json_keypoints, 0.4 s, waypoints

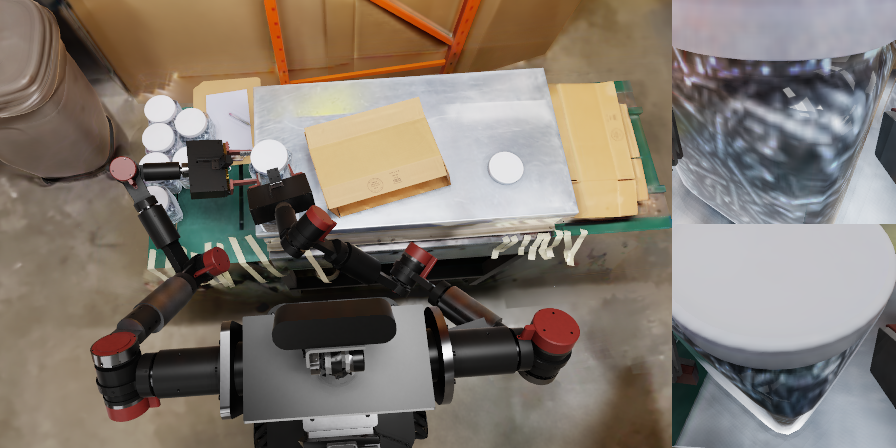R 451 122 270, 79 18 -59, 23 -97 1, 70. L 490 180 236, 10 -96 -24, -99 -11 1, 70. Camera -6 -3 1303, 29 -2 -96, -7 -100 0
{"right": {"points": [356.4, 100.2, 340.8, 440.7, 165.8, 270.0, 461.4, 78.2, 270.7]}, "left": {"points": [478.2, 295.2, 265.7, 445.6, 174.8, 236.6, 535.1, 184.3, 236.1]}}

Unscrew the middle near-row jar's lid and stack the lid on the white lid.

{"right": {"points": [360.2, 102.0, 340.7, 447.3, 157.2, 270.1, 462.9, 89.1, 270.7]}, "left": {"points": [478.3, 295.5, 265.8, 454.4, 176.0, 236.4, 526.8, 183.8, 235.9]}}
